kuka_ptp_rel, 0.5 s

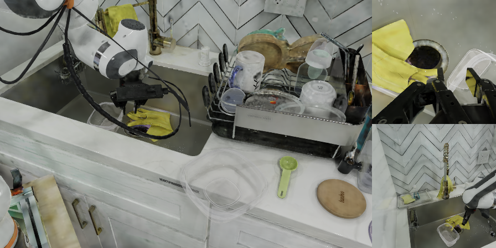R joints 26 24 11 -124 15 152 -53, 446 377 -103, -7 21 -98, -96 24 12, 36. Camera 166 -468 562, 40 65 -64, 85 -52 0

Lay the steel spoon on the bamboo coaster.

PTP_REL {A1 -1.73, A2 1.80, A3 -0.60, A4 3.84, A5 -8.84, A6 -6.93, A7 -14.08}
GRIP(36.4)
